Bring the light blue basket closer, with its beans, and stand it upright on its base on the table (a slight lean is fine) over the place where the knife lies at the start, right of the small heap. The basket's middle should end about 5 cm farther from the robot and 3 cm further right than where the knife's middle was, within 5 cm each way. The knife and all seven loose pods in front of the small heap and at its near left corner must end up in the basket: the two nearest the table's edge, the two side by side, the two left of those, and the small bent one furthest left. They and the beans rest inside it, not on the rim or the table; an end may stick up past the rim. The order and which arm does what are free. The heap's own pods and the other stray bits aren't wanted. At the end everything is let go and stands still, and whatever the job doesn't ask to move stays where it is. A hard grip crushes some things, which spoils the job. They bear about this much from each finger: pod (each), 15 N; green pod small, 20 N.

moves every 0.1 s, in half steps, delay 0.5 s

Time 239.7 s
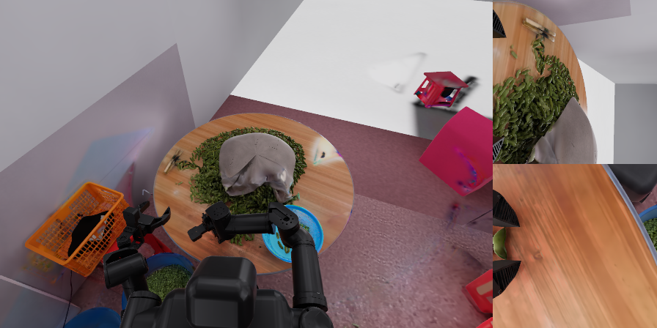C549 R461787375500600500443500582037e534700344 L403730394528525593596501471095e407761278

R512428501
R508456502
R500484502
hold
hold
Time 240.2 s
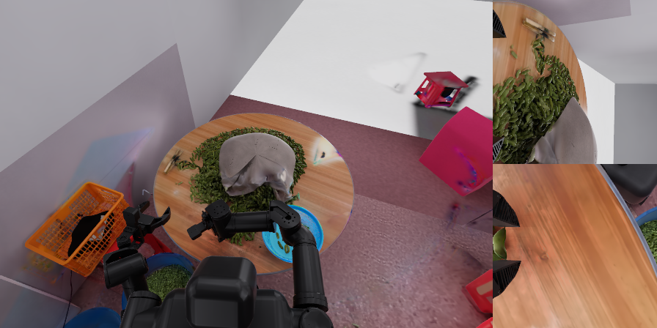C549 R462780375500600500443500582037e536697344 L403730394528525593596501471095e407761278

hold
R526488503500496500500
R552476508500492500500
R583460516502488500500
